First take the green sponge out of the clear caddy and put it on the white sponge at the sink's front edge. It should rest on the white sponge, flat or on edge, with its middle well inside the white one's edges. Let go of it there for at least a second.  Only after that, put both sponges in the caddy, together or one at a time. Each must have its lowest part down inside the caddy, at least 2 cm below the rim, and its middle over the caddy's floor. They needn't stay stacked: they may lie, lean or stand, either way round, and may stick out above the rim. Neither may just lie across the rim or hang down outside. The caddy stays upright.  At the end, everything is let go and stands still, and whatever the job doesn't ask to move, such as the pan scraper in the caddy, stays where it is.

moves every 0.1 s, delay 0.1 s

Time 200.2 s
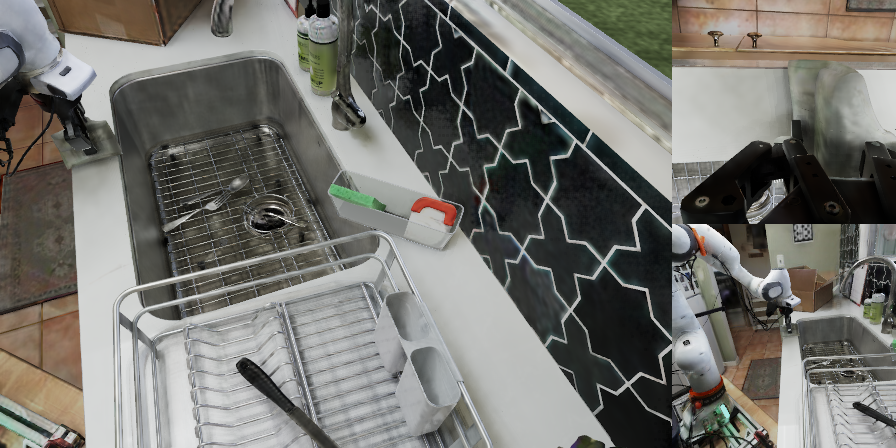C550 R379662440499599516464484592038e331546334

hold
hold
R500502501
R500502501
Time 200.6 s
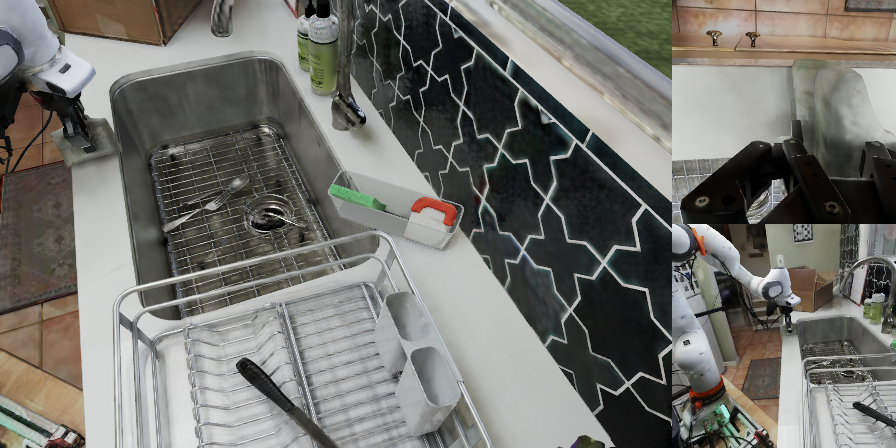C550 R378662440499599517464484592038e331546333

R500502501
R500502501
R500502501
R500502501
R500502501
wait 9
R501496499
R501493499
R501490498
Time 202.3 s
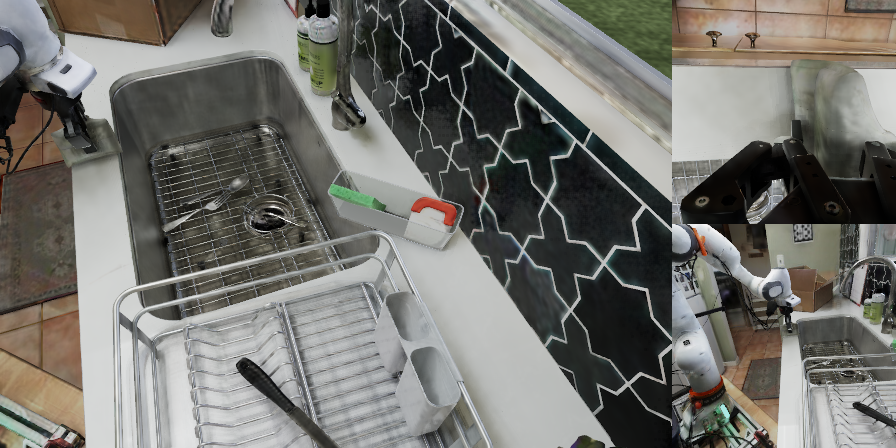C550 R378662440499599517464484592038e331546334

R501487496
R500489495
R499491494
R498493493
